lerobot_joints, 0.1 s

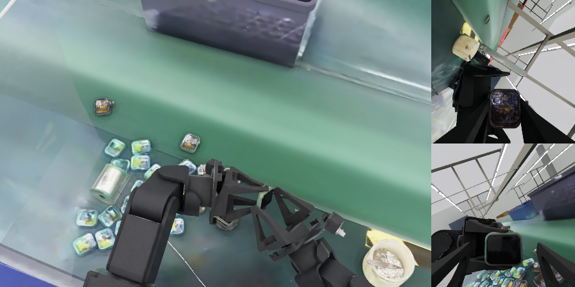R joints -41 18 70 -65 -70 30 -25, 493 64 178, 46 83 32, 83 -27 -49, 78. L joints 24 -3 4 85 98 52 -71, 497 81 179, 32 -94 -7, 53 12 84, 36. Camera 108 7 1054, 46 19 -87, 39 -92 0
{"right_j1.pos": -40.5, "right_j2.pos": 17.8, "right_j3.pos": 69.6, "right_j4.pos": -65.3, "right_j5.pos": -70.3, "right_j6.pos": 30.4, "right_j7.pos": -25.3, "right_grip.pos": 78, "left_j1.pos": 24.5, "left_j2.pos": -3.4, "left_j3.pos": 3.9, "left_j4.pos": 84.8, "left_j5.pos": 98.1, "left_j6.pos": 51.8, "left_j7.pos": -70.7, "left_grip.pos": 36}

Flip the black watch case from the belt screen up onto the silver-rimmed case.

{"right_j1.pos": -40.5, "right_j2.pos": 17.4, "right_j3.pos": 69.6, "right_j4.pos": -64.8, "right_j5.pos": -70.1, "right_j6.pos": 30.8, "right_j7.pos": -25.3, "right_grip.pos": 80, "left_j1.pos": 24.3, "left_j2.pos": -3.4, "left_j3.pos": 3.9, "left_j4.pos": 85.4, "left_j5.pos": 97.9, "left_j6.pos": 52.1, "left_j7.pos": -70.3, "left_grip.pos": 25}
